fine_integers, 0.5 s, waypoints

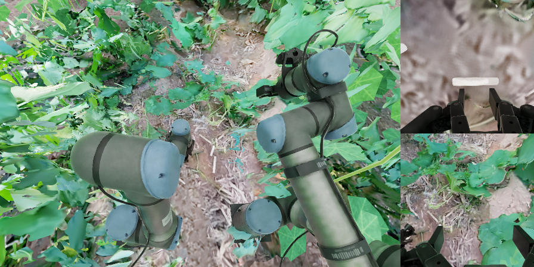R 378 -297 462, 47 2 -88, 2 -100 -1, 88. L 337 24 13, -1 -6 -100, 89 -46 1, 35. Camera -90 -13 1038, 48 -3 -87, -4 -100 1
37763,-29682,46239,-30301,-301,-7594,8759,33698,2436,1255,26522,16029,-647,3478

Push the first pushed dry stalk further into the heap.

37764,-29681,46239,-30301,-302,-7594,8760,34818,3841,1305,23767,19743,-975,3439
